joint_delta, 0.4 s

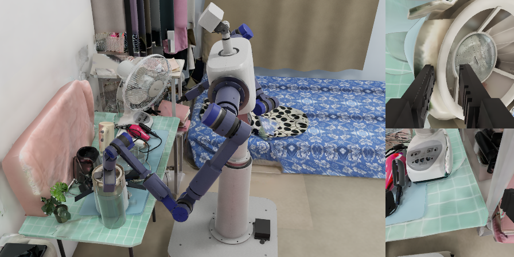R joints -123 123 -67 144 -140 53 -43, 323 -425 162, 83 6 -56, -9 -97 -23, 82. L joints 47 76 -77 -102 -40 104 -46, 497 377 208, 28 -39 -88, 25 -85 46, 18. Base. Camera -61 1635 1388, 12 -82 -56, -99 -15 0

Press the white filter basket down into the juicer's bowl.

L444498549487506576467501 B500500500
